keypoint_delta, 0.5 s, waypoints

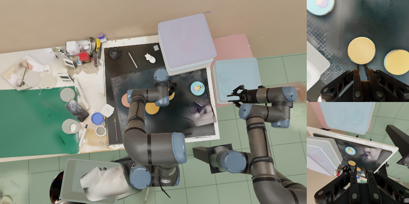R 423 1207 235, -62 78 9, 20 26 -95, 28. L 32 1396 335, 0 100 0, -48 0 -88, 22. Camera 1418, -1 98 17, 100 1 0

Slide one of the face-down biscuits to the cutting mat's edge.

R511547503491495483472473487 L537499477503500506498500498
